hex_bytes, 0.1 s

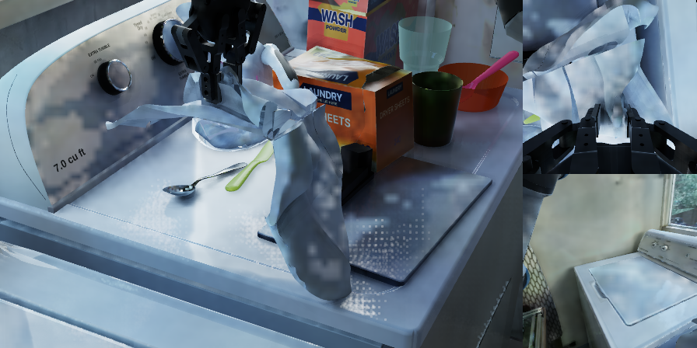R -45 362 889, 0 100 -1, -64 0 -77, 26. Camera 567, 0 48 88, 100 0 0

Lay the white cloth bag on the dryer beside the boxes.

7C181E825800800800D04
